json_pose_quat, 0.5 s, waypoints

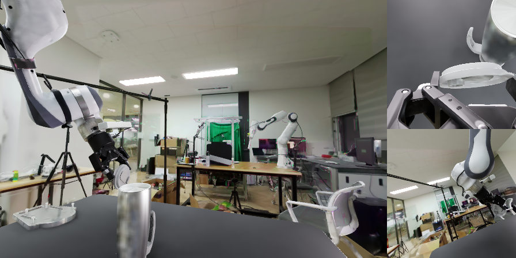R 512 141 246, 23 -52 -82, -97 -21 -14, 85. Camera 95 -324 366, 91 40 9, 40 -92 1
{"arm": {"position": [0.512, 0.141, 0.246], "rotation": [0.132, 0.730, -0.615, 0.267], "gripper": 0.085}}

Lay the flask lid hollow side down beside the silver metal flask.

{"arm": {"position": [0.476, 0.146, 0.068], "rotation": [0.319, 0.678, -0.477, 0.459], "gripper": 0.070}}
